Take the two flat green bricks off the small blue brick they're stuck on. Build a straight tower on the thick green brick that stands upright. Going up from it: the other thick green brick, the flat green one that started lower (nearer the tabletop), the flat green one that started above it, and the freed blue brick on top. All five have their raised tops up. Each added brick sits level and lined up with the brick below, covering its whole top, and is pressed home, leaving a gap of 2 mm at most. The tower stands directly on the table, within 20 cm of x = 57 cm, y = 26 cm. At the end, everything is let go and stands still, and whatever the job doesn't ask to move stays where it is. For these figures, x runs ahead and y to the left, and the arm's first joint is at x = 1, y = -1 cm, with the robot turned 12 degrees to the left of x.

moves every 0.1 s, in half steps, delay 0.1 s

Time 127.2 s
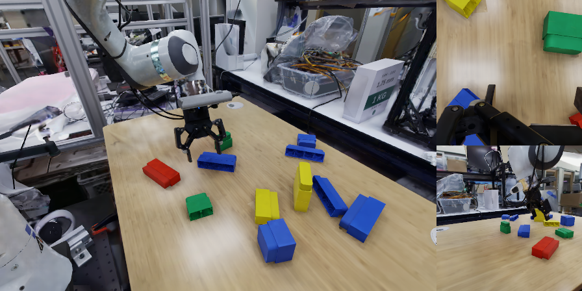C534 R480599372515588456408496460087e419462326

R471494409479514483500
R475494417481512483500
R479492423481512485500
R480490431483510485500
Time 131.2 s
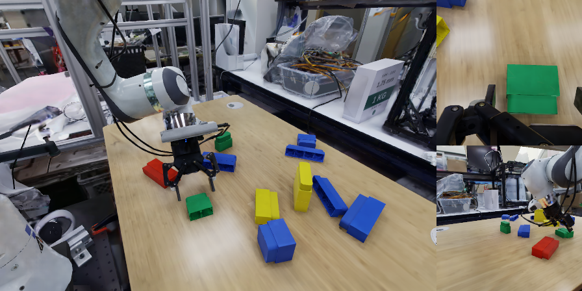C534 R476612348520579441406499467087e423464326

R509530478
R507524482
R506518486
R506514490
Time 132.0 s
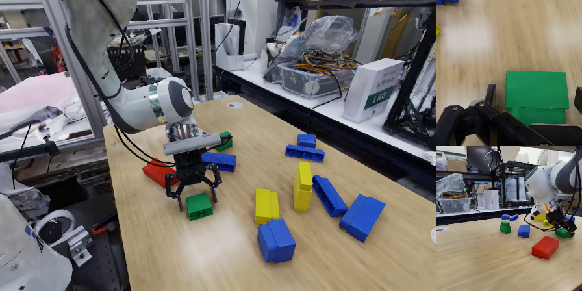C534 R477616345519579441405499467087e426466327

R504504496
R504502496
hold
hold
hold
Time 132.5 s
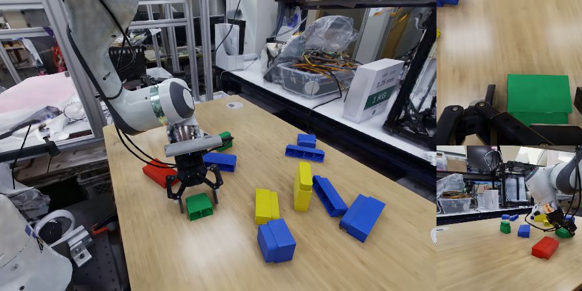C534 R478617344519579441405499468087e427466327

hold
hold
hold
hold
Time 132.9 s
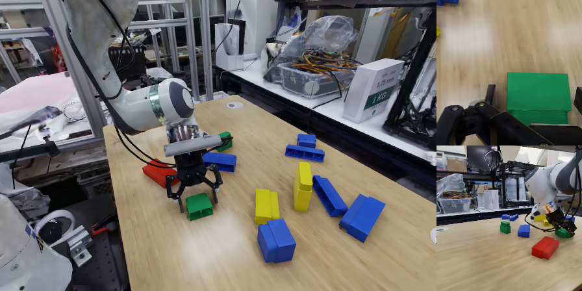C534 R478617344519579442405499468087e427466327

hold
R500500500500500500460
R500500500500500500460
R500500500500500500460
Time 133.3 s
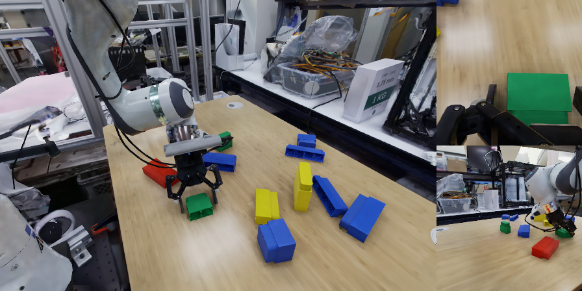C534 R478617344519579441405499468075e427466327

R500500500500500500460
R500500500500500500460
R500500500500500500460
R500500500500500500460
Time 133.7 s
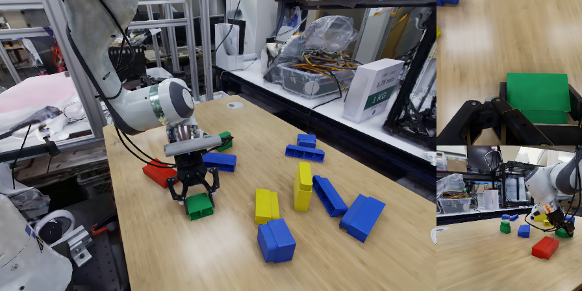C534 R478617344519579441405499468064e426466327

R500500500500500500460
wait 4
R500474500
R500448500
R500404510516496505490
R499366518530492513490
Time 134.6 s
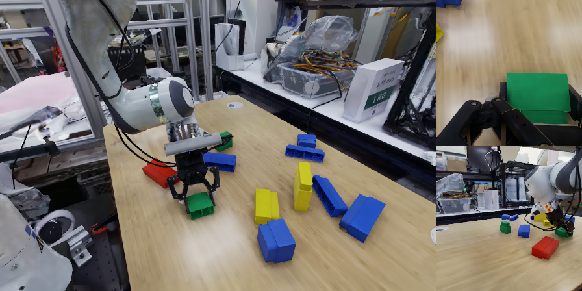C534 R478614345519580443405500468064e422464324

R501350538547488519490
R504348552559484522490
R509380578563482524490
R511412600565482524490
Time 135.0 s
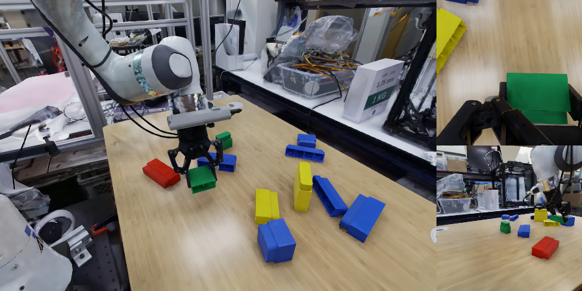C534 R480594355512593466406499465064e409457315

R516448620565482526490
R520472631565480530490
R527486643563480530490
R535494651563480532490
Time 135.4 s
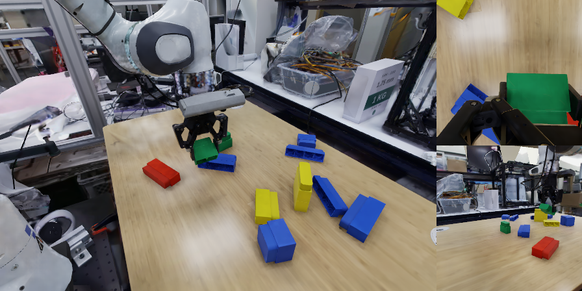C534 R482588370502600495409500459064e404456311

R539502657561480532490
R543506661563480532490
R543508663561480534490
R541508665563480536490
